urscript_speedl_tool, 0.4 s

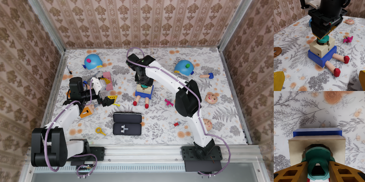R 25 837 526, 7 96 25, 96 0 -26, 25. L -153 775 449, 86 27 42, 44 1 -90, 93. Camera 958, -2 87 49, 100 3 0

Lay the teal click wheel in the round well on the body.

speedl(in_tool([-0.002, -0.001, 0.010, -0.02, -0.01, 0.00]), a=5) # right
rq_move(255) # right
speedl(in_tool([0.000, 0.000, 0.000, 0.00, 0.00, 0.00]), a=5) # left
rq_move(0) # left
